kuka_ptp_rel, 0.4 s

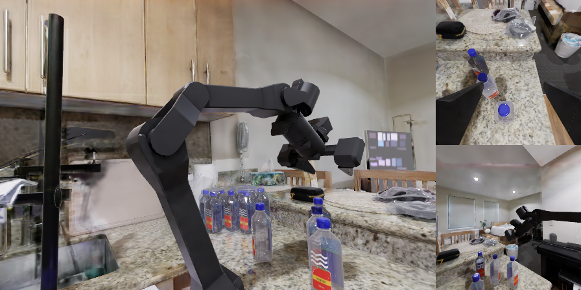R joints 0 70 75 -44 1 0, 354 -3 295, 78 -2 -62, -1 -100 1, 86. Camera -161 -269 344, 57 82 5, 82 -57 -4

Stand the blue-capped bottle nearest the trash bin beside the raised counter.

PTP_REL {A1 1.76, A2 -3.50, A3 -7.43, A4 -0.20, A5 0.69, A6 0.76}
GRIP(61.9)
